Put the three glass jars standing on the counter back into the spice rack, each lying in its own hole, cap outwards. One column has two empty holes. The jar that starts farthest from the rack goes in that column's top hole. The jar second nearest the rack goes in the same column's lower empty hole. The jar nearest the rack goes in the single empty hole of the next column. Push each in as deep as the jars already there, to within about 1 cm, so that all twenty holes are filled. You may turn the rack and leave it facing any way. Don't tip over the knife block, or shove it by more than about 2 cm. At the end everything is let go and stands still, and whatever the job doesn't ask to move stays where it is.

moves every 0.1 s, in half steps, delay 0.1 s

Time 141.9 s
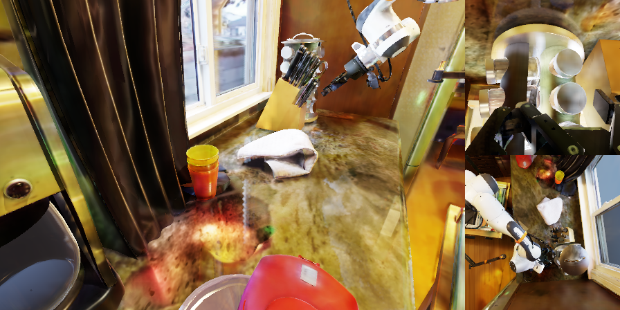C529 R594555498436571530457500410075e627462369

R504356470499492499506
R501358473497494500511
R500366480497496500505
R501412484496496499506
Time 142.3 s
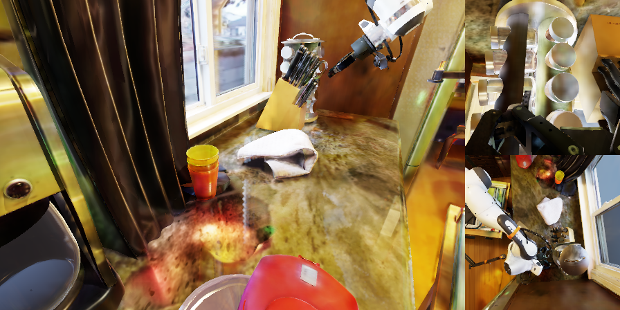C529 R595535496435570531458501409086e630457362

R501452487496496496500
R501486490496494496500
R500500492496494496500
R499500493496494496500
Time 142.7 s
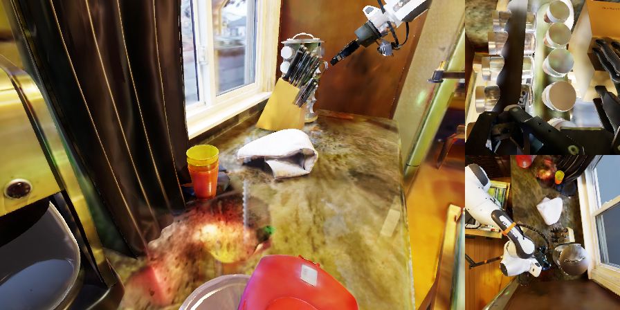C529 R595529495435569531458501409087e631456359

R500500494496496496500
hold
hold
hold
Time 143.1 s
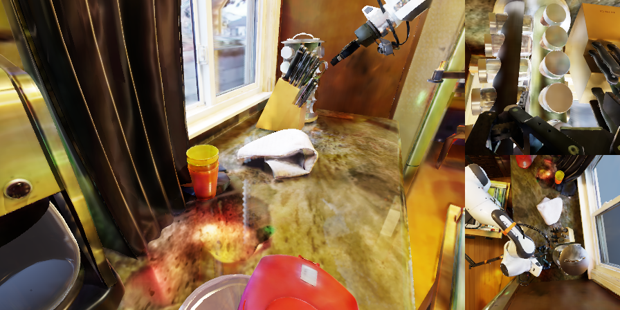C529 R595529494436571528460500409087e631456359

hold
hold
R500504503
R500504503
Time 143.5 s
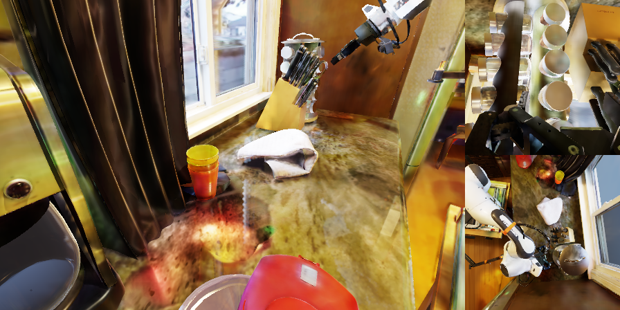C529 R595528494436571528460500408087e631456359

hold
hold
hold
hold
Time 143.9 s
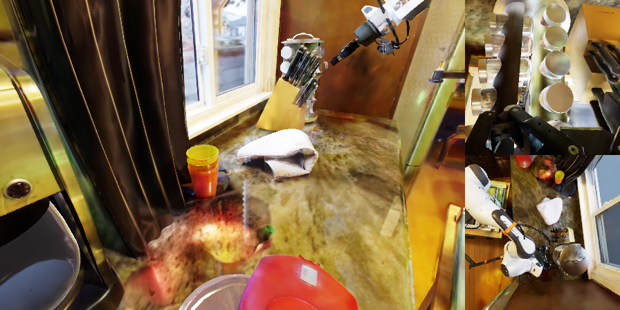C529 R595529494436571528460500408087e631456360

hold
hold
hold
hold
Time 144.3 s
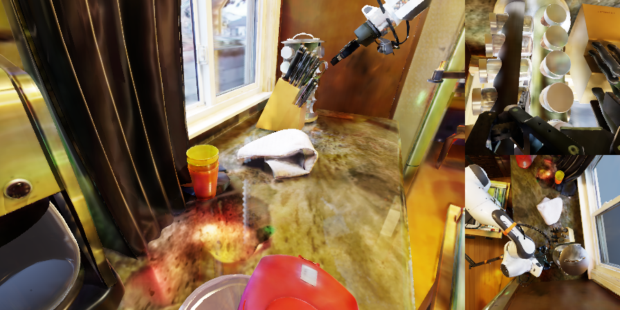C529 R595529494436571528460500408087e631456360

hold
hold
hold
hold
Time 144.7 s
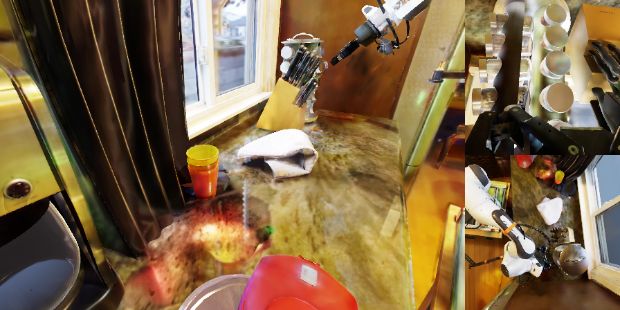C529 R595529494436571528460500408087e631456360

hold
hold
hold
hold
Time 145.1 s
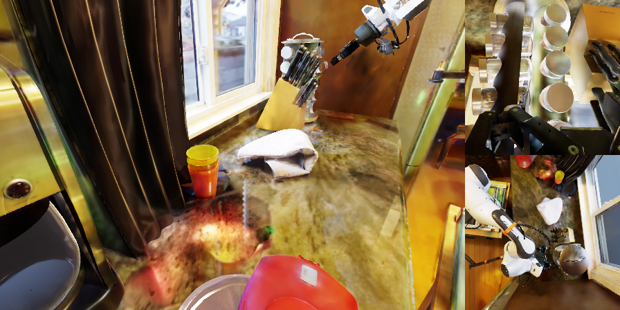C529 R595529494436571528460500408087e631456360

done
